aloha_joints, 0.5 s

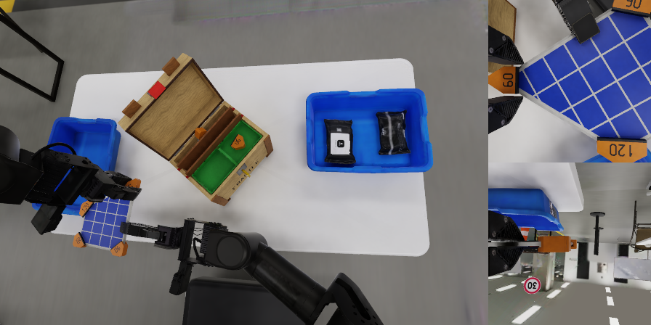R joints -27 -19 64 -87 74 -26 -9, 282 236 160, 10 99 -7, -6 8 100, 5. L joints 74 125 68 -106 -61 -63 -26, 387 232 171, 8 -9 -99, 60 80 -3, 39. Camera 296 -199 855, 23 18 -96, 6 -98 -17
[1.299, 2.175, 1.189, -1.842, -1.062, -1.100, -0.462, 0.38, -0.465, -0.328, 1.118, -1.512, 1.289, -0.455, -0.159, 0.05]

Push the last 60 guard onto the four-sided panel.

[1.232, 2.163, 1.207, -1.825, -0.928, -1.134, -0.523, 0.37, -0.464, -0.328, 1.118, -1.513, 1.290, -0.454, -0.162, 0.00]
